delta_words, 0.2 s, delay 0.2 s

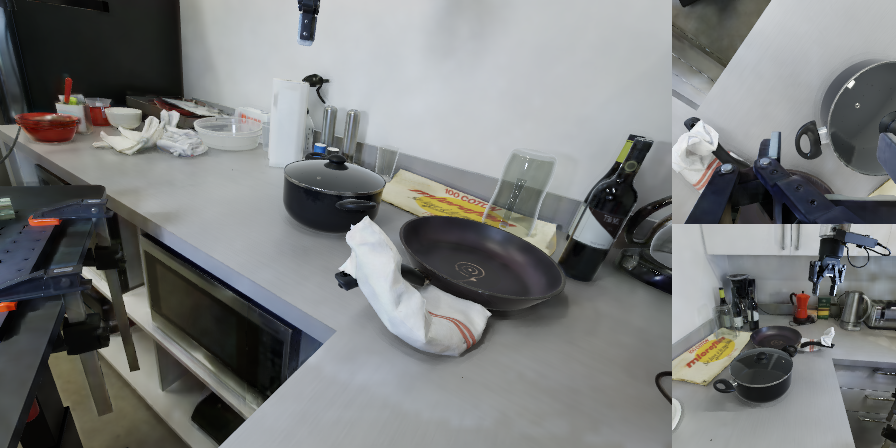R -48 -26 566, -4 99 10, -4 -10 99, 72. Camera 352, 6 43 90, 99 -13 0

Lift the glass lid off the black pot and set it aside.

R right 24 down 35 away 53 tipnear 2 cw 5 tipright 1 open 1
